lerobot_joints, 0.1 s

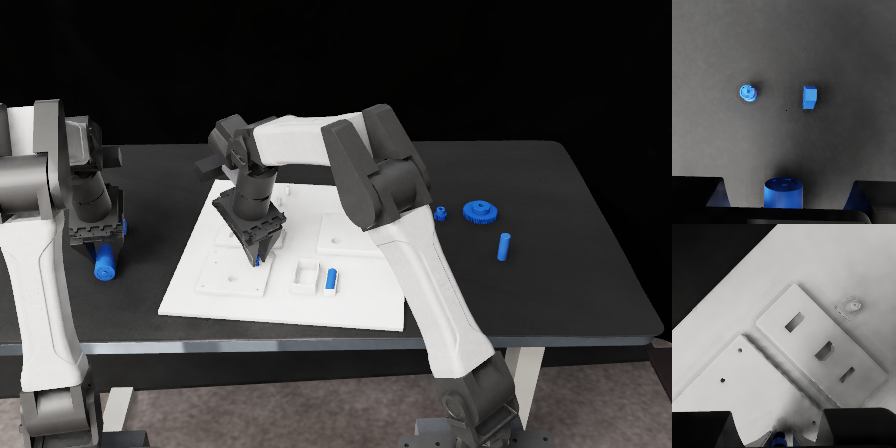R joints 37 130 107 -46 0 0, 386 42 28, 28 21 -94, 60 -80 0, 17. L joints 7 113 78 -34 0 0, 403 299 24, 37 5 -93, 12 -99 0, 29. Camera -542 -43 776, 81 -4 -59, -5 -100 0
{"right_j1.pos": 37.2, "right_j2.pos": 130.1, "right_j3.pos": 106.9, "right_j4.pos": -46.0, "right_j5.pos": 0.1, "right_j6.pos": 0.0, "right_grip.pos": 23, "left_j1.pos": 6.8, "left_j2.pos": 112.7, "left_j3.pos": 78.0, "left_j4.pos": -33.8, "left_j5.pos": -0.1, "left_j6.pos": 0.2, "left_grip.pos": 40}

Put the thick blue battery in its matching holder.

{"right_j1.pos": 37.2, "right_j2.pos": 124.5, "right_j3.pos": 106.0, "right_j4.pos": -45.9, "right_j5.pos": -0.3, "right_j6.pos": 0.3, "right_grip.pos": 33, "left_j1.pos": 6.6, "left_j2.pos": 107.9, "left_j3.pos": 77.9, "left_j4.pos": -34.0, "left_j5.pos": 0.1, "left_j6.pos": 0.0, "left_grip.pos": 0}
